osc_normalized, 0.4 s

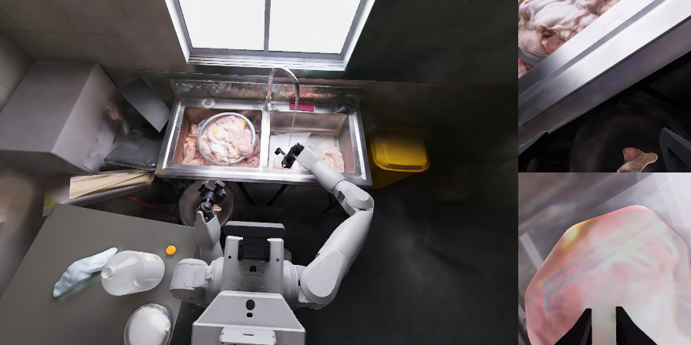R 671 -151 -163, -2 32 -95, 87 -46 -17, 17. L 446 242 -5, 80 -2 -60, -35 -83 -44, 89. Camera 44 -16 1124, 40 2 -91, 5 -100 0

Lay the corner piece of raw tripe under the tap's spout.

[0.346, 0.023, 0.078, 0.004, -0.080, -0.255, 1.00, 0.000, 0.000, 0.000, 0.000, 0.000, 0.000, -0.99]
